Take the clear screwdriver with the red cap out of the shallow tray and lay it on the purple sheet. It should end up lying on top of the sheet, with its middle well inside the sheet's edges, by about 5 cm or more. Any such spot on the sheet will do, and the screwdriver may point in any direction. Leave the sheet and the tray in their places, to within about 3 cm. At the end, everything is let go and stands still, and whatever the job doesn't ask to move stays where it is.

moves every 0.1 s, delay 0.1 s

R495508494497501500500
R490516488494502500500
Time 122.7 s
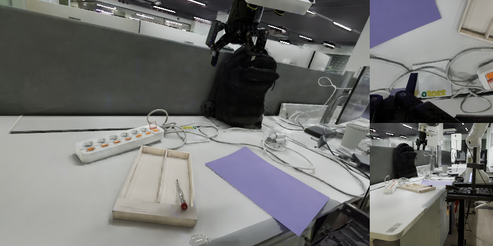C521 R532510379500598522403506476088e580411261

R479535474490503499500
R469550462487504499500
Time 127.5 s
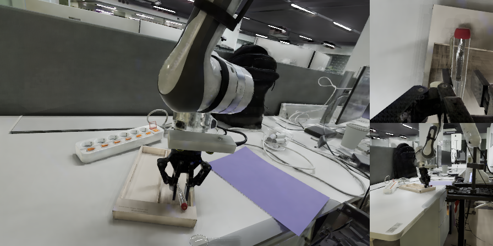C521 R512588340502597477401499487028e552426310

R502499499
R502498500
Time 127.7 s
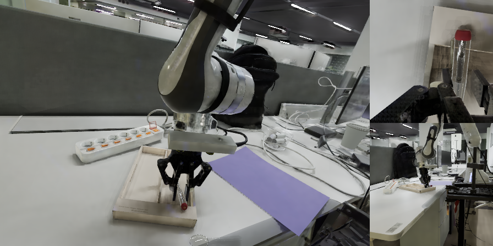C521 R512588340502597477401500487028e552426310

R501498500
R501498501
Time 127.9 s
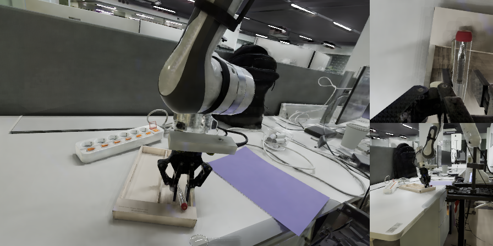C521 R512588340503597477401500487028e552426310

R501498501
R501498501500500500472
R501498501500500500472
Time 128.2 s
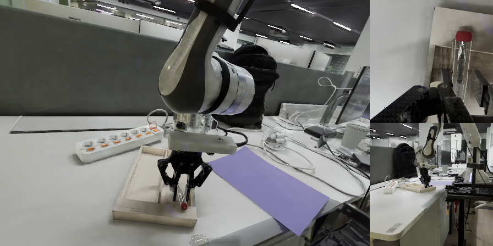C521 R512588340502597477401499487024e552426310

R501498500500500499476
R501498500500500499486
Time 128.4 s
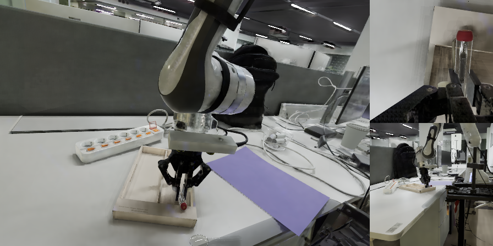C521 R512588340502597478401499487014e552426310

R501499500500500499486
R501499500500500499486
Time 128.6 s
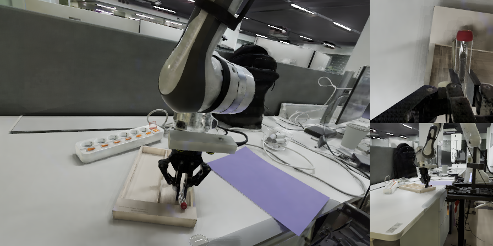C521 R512588340502597478401500488014e552425309

R501493499
R501488499
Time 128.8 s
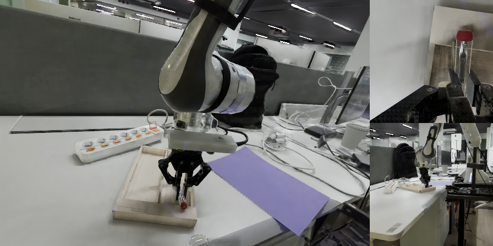C521 R512587340502598478401500488014e552425309

R501474499
R502461498
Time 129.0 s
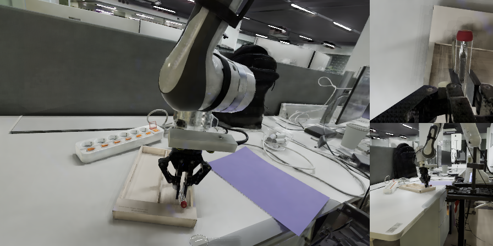C521 R512584341503598478401500488014e554423307

R502459498
R502462497
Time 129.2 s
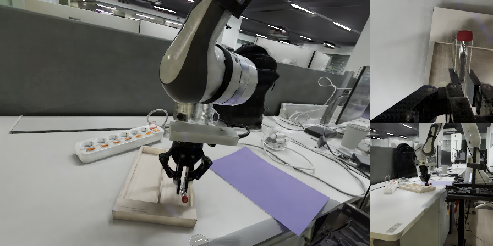C521 R512580341503598479401500487014e555421304

R502475496
R501486494
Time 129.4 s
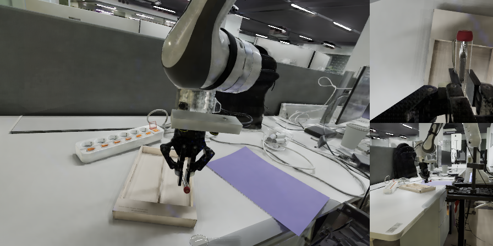C521 R513575341503598479401500487014e557419300

R501495494
R500499494
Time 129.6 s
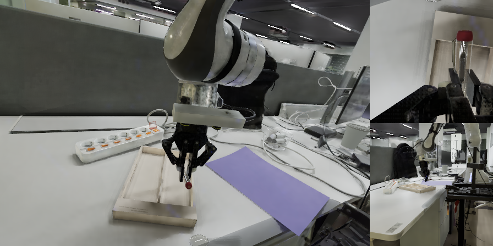C521 R513574341503598480401501487014e558418298

R499500495
R498500496
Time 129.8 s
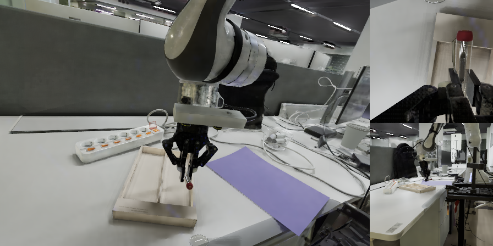C521 R513574341503598479401501487014e558418298

R497500497
R497499499
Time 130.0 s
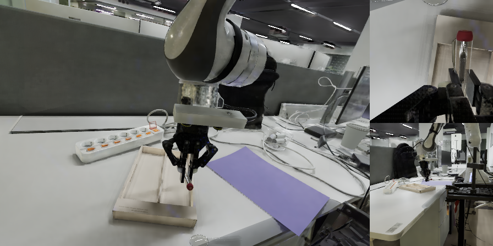C521 R513574340504598479401501487014e558418298

R497499500
R498499502
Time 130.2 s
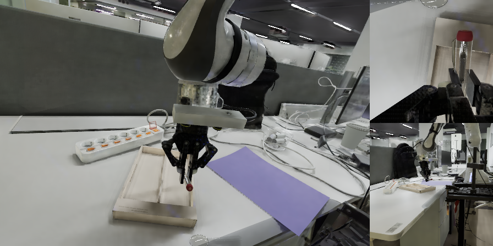C521 R513574339504597478401501487014e558418298

R498499503
R499500503
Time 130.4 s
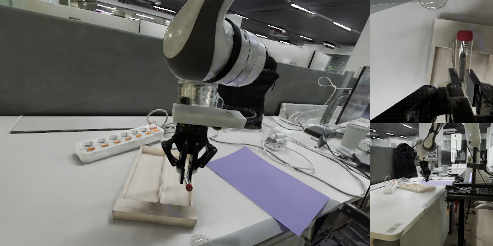C521 R513574340503597478401501488014e558418298

R499500502
hold
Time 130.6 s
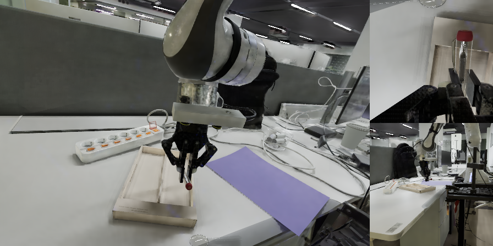C521 R513573340503597478401501488014e558418298

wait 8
R509501506501499501490
R518500512502499501490
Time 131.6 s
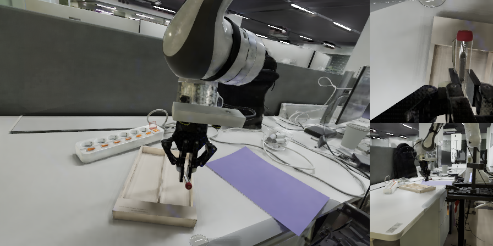C521 R513573340503597478401500487014e559418298

R537499524505500501490
R554498535507500501490
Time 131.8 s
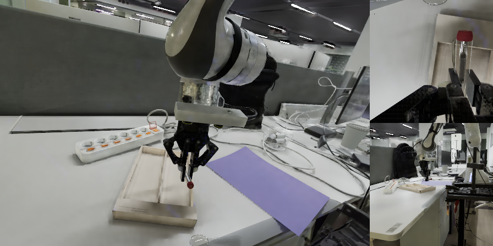C521 R515573342503597478401500487014e560418299

R567498542509500501490
R573498545511499501490
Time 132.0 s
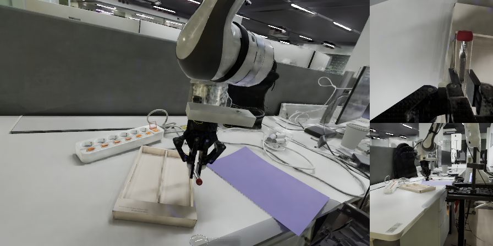C521 R524574348502598479401499489014e562418300

R574499544512499501490
R572500543513498500490
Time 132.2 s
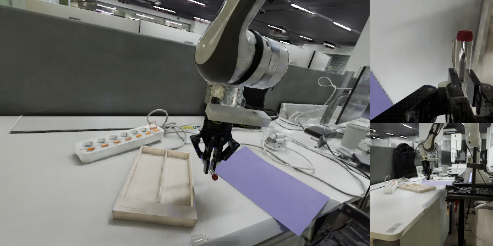C521 R535574356501599483401499489014e565418301

R567503540512498500490
R563505538512498500490
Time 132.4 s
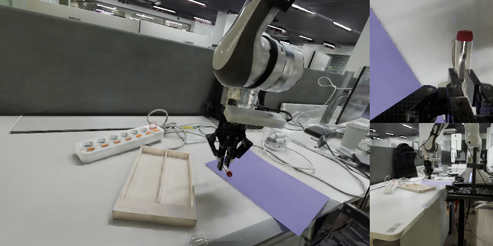C521 R548574364500599489401499489014e568418302

R556510535510498500490
R552515533509497500490
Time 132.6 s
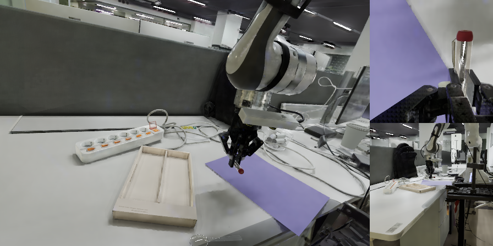C521 R554575368499600492401499490014e570418304

R545521529507497499490
R539525528505498499490
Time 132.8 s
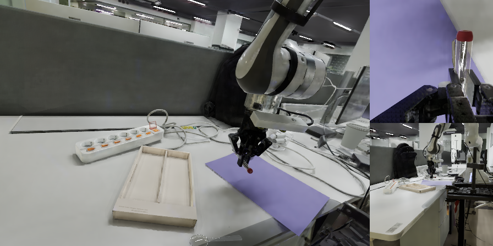C521 R562576371499600495401499489014e572419306

R530528525504498499490
R524530523503498499490
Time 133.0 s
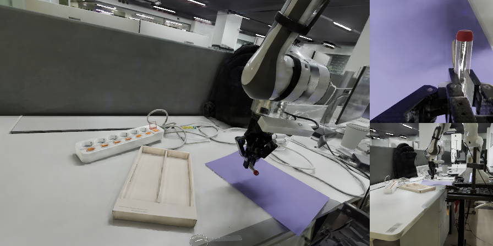C521 R567580374499600496401499489014e573421310

R516529518503498499490
R510527515503499499490
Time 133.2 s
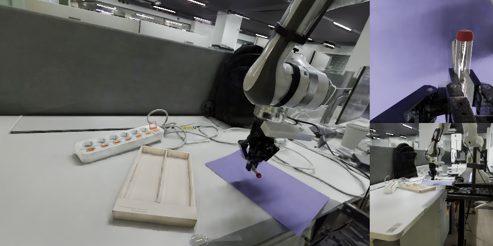C521 R570584376500600496401499488014e574424315

R505522512503499499490
R503517510503499500490
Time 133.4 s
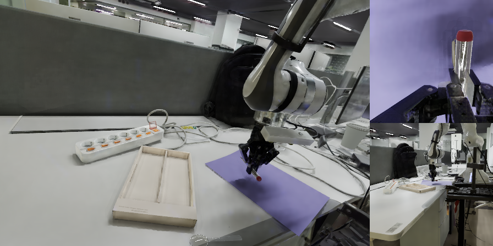C521 R571587376500600495401499488014e574426318

R502511508504499500490
R502506508504499500490
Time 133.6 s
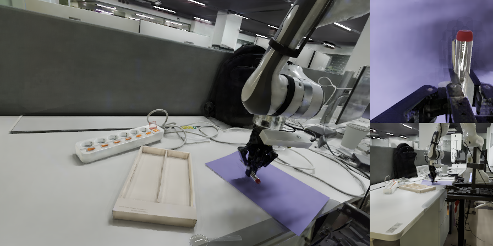C521 R571589377500600495401499488014e574427319

R501503507504499500490
R500502506503499500490
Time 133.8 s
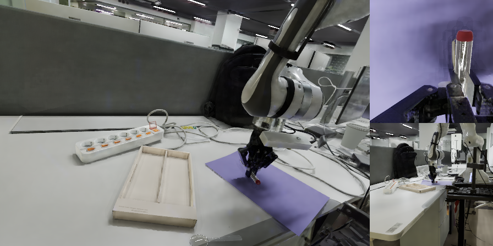C521 R571589377500600496401499488014e574427320

R499501506503499500490
R499502506503499500490
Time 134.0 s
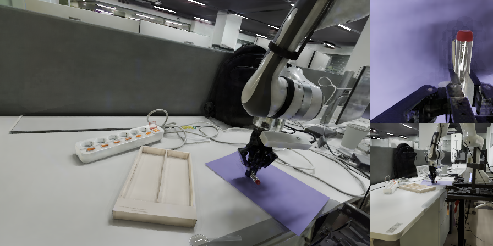C521 R571589377500600496401499488014e574428320

R500502504
R500502502
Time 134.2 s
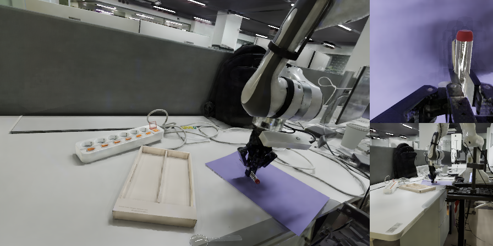C521 R571589378500600498401500488014e574428321

hold
hold
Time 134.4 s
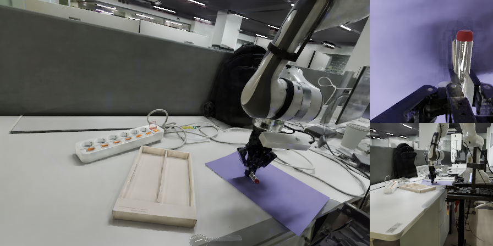C521 R571590379500600498401500488014e574428321

hold
hold
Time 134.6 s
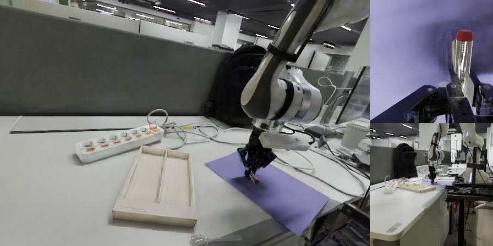C521 R571590379500600498401500487014e574428321

hold
R500499500500500500540
R500499500500500500540
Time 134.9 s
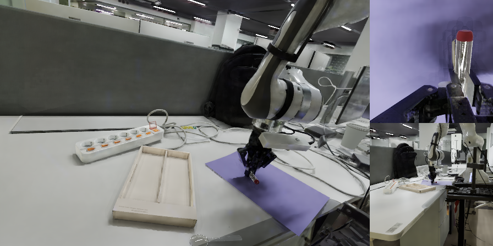C521 R571590379500600498401500487015e574428321

R500498500500500500540
R500497500500500500540
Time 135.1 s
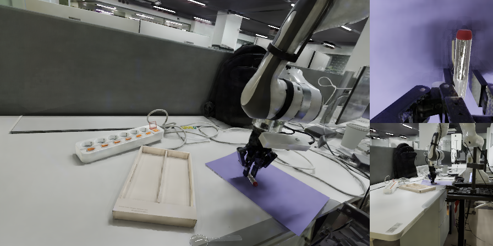C521 R571590379500600498401500487039e574428321

R500488500500500500540
R500480500500500500540
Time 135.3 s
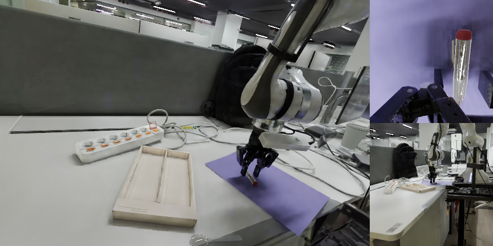C521 R571590379500600498401500487053e574428321

R500458499500500500535
R501438497499500500526
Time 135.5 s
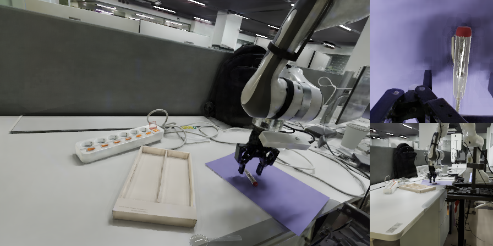C521 R571587380500600500401500487071e574427319

R501428493498500499516
R503424490498500499507
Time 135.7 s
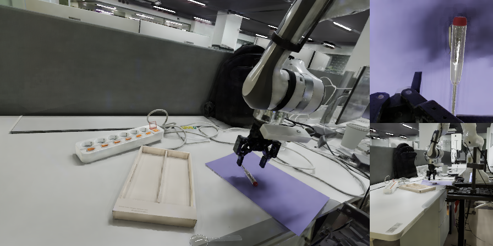C521 R570577382499600500401499486088e575421311

R503437486
R503453484
